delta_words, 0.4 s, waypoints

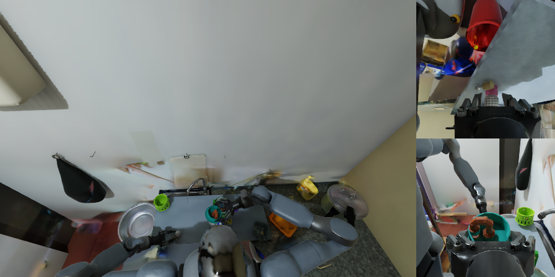R 29 983 340, -87 46 -17, -15 8 99, 86. L -234 1257 292, 80 50 33, -38 0 93, 43. Camera 1313, 0 72 70, 100 1 0

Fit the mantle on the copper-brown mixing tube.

R right 0 close 15 L right 12 down 6 away 4 tipaway 0 close 1
